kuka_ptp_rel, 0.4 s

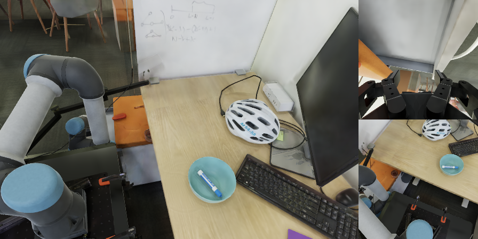R joints -113 -11 109 -239 -86 162, 624 -105 -214, 73 -24 -63, 15 97 -20, 62. Camera -326 -231 740, 62 -28 -73, -32 -94 8

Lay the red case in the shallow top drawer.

PTP_REL {A1 -1.42, A2 0.26, A3 -1.32, A4 -3.32, A5 -3.10, A6 4.50}
GRIP(62.4)
